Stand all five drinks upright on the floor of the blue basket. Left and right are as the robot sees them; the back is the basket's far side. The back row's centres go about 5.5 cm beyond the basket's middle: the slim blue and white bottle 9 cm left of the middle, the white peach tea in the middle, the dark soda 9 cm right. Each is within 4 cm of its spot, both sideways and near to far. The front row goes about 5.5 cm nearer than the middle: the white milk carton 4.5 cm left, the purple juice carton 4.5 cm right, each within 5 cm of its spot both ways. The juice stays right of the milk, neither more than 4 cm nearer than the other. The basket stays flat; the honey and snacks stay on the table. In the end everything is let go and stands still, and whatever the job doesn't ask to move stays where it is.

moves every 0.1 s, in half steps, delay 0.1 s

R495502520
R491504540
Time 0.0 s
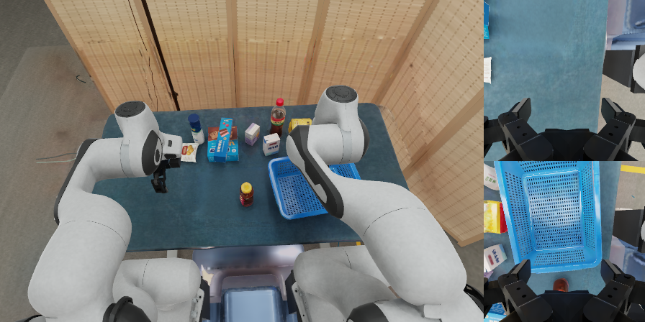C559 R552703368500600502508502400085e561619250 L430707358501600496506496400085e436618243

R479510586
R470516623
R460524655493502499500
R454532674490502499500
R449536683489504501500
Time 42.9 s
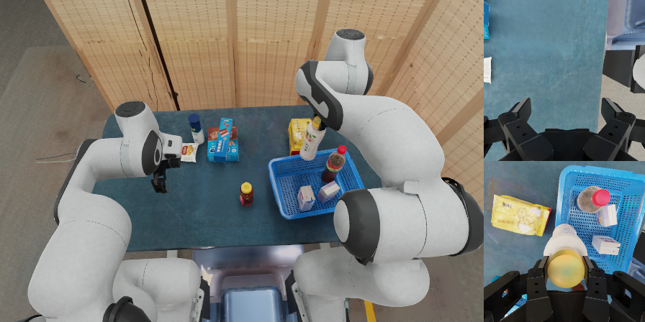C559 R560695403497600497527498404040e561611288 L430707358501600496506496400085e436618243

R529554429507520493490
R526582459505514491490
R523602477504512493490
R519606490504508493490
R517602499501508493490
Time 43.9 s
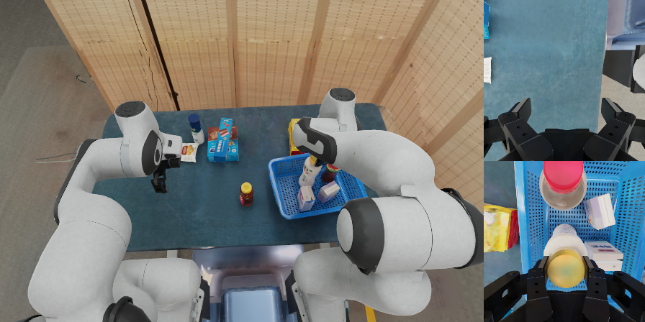C559 R561729389498600498520499402040e562611285 L430707358501600496506496400085e436618243

R515474513504506496490
R515484513504506496490
R515494513504506496490
R513502512503504494490
R510508509501504496490
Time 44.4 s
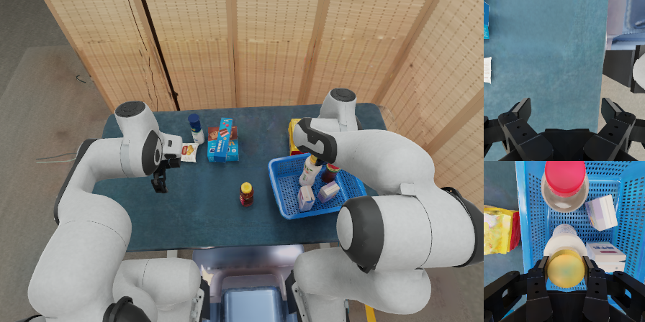C559 R562729390498600500519500402040e562611285 L430707358501600496506496400085e436618243

R509508508500504494490
R509506505500504494490
R509506505500504494490
R509506505
R509506505
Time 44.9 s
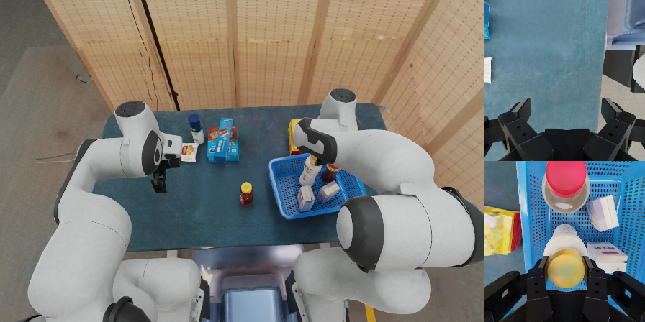C559 R562729391498600500518501402040e562611285 L430707358501600496506496400085e436618243

R509506505
R509506505
R506506505
R504506504
R503506503
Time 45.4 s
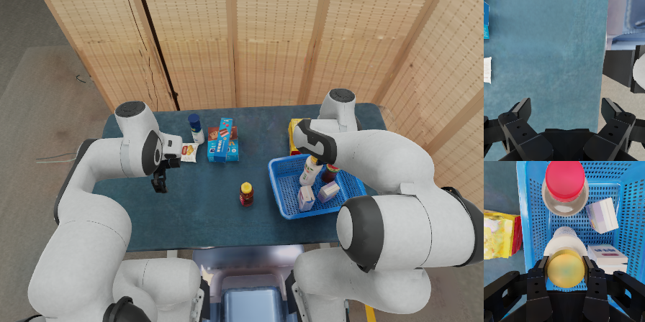C559 R563729391500600501517501401040e562611285 L430707358501600496506496400085e436618243

R503506503
R501506501
R501506501
R501504501499500501518 L501504520
R501500501499500501518 L504510541
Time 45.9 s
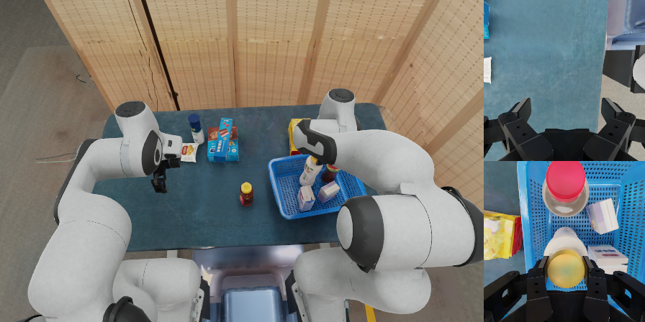C559 R563729391500600501517501401040e562611285 L430707358501600496506496400085e436617245

R501482501499498501540 L506520586
R501464501499498501539 L510530630
R511432491499498501527 L515540663500500500500
R521406476496498502514 L520548684
R551398449 L523552693
